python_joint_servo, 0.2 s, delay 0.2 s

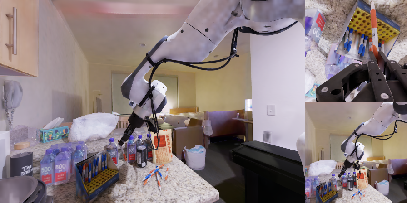R joints 10 1 -9 -130 51 155 -89, 626 33 223, 48 32 -81, -71 69 -14, 12. Camera 113 326 417, 70 -71 1, -71 -70 -2
arm.servo_j([0.178, 0.022, -0.164, -2.276, 0.888, 2.702, -1.552])
arm.gripper.move(0.012)

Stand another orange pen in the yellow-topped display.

arm.servo_j([0.158, 0.194, -0.130, -2.124, 1.542, 2.663, -1.933])
arm.gripper.move(0.000)
